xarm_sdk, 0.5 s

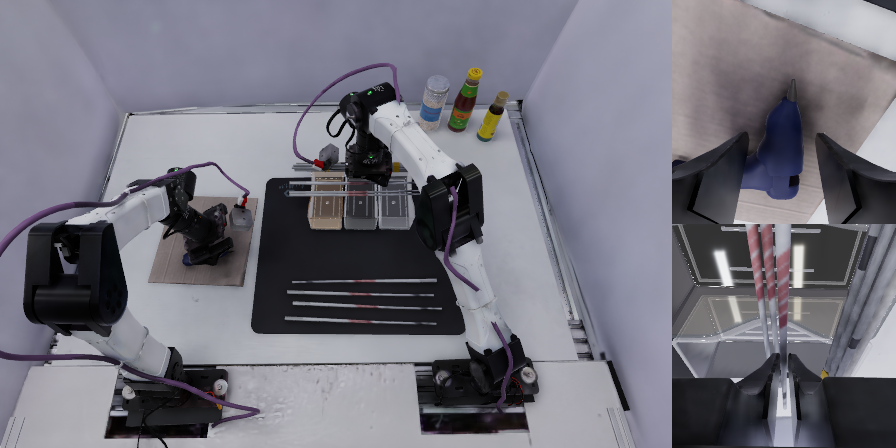R 431 -135 88, 0 1 -100, 100 -5 0, 6. L 299 264 27, 5 -34 -94, -97 -26 4, 53. Camera -98 -26 857, 48 0 -88, -4 -100 -2
right.set_servo_cartesian([431.0, -134.8, 88.4, 179.8, -0.5, 87.0])
right.set_gripper_position(58)
left.set_servo_cartesian([298.6, 264.2, 26.7, 177.6, -19.7, -74.2])
left.set_gripper_position(513)

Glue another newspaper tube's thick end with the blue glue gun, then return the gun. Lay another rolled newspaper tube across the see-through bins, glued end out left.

right.set_servo_cartesian([431.5, -133.7, 73.6, 181.1, -0.1, 87.5])
right.set_gripper_position(33)
left.set_servo_cartesian([299.0, 270.5, 69.6, 178.4, -19.7, -74.8])
left.set_gripper_position(518)
